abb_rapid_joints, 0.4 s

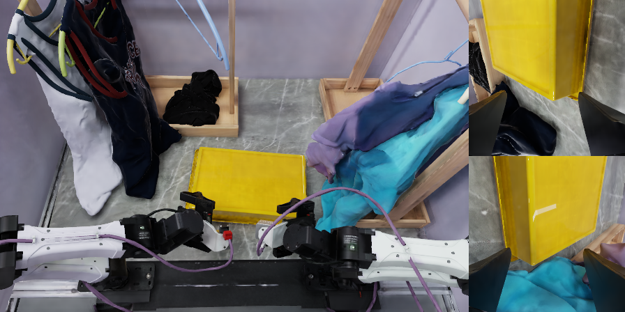R joints 79 35 23 -39 36 -31, 140 -166 116, 67 40 -62, 69 -5 72, 87. L joints -76 56 26 -15 -26 43, 160 88 110, 59 -50 -63, -70 8 -71, 86. Camera -181 -4 963, 52 -1 -86, 0 -100 1
T_ROB_R: MoveAbsJ [79.0,35.4,23.1,-38.7,35.9,-30.5], vmax, fine, tool0;
T_ROB_R: g_MoveTo 86.6;
T_ROB_L: MoveAbsJ [-75.6,56.3,26.3,-15.0,-25.7,43.0], vmax, fine, tool0;
T_ROB_L: g_MoveTo 86.1;

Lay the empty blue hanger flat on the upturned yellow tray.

T_ROB_R: MoveAbsJ [78.9,35.0,25.2,-43.8,35.5,-30.0], vmax, fine, tool0;
T_ROB_R: g_MoveTo 86.8;
T_ROB_L: MoveAbsJ [-75.0,56.4,28.7,-20.1,-26.5,40.9], vmax, fine, tool0;
T_ROB_L: g_MoveTo 86.8;
